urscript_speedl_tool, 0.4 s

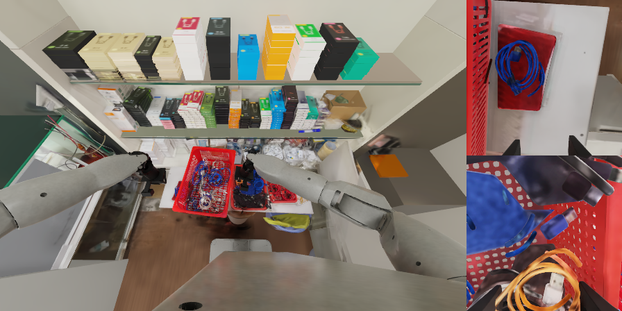R 39 840 328, -24 97 -9, -97 -24 10, 48. L -375 741 275, 7 100 -6, -100 7 -2, 31. Base. Head 0 60. Camera 934, 0 86 51, 100 0 0

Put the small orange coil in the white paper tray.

speedl(in_tool([0.025, -0.002, -0.081, 0.01, 0.01, 0.04]), a=5) # right
rq_move(128) # right
speedl(in_tool([0.000, 0.000, 0.000, 0.00, 0.00, 0.00]), a=5) # left
rq_move(167) # left
set_base([0.000, 0.000, 0.000])
set_head([0.00, 0.00])
